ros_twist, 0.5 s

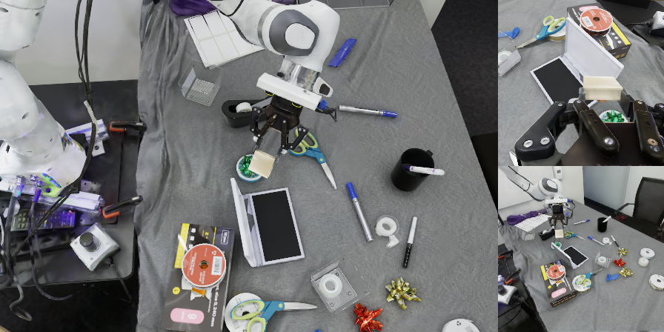R 527 -61 158, -40 -65 -65, -85 52 1, 51. Camera 448 -536 1046, 3 45 -89, 100 -7 0

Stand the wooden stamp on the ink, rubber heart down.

twist: {linear: {x: 0.026, y: -0.133, z: -0.060}, angular: {x: -0.16, y: 0.10, z: -0.05}}
gripper: {position: 0.011}
